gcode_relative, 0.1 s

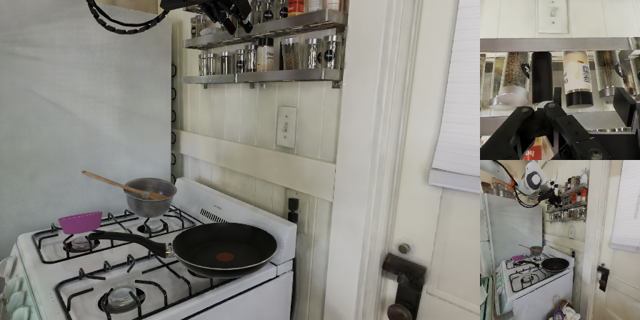R 623 25 624, 79 8 -61, -6 100 5, 55. Camera 77 -629 456, 64 75 -19, 76 -65 4

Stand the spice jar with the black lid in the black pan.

G91 G1 X-0.1 Y0.4 Z-0.6 A0.2 B0.1 C0.1 S55.1
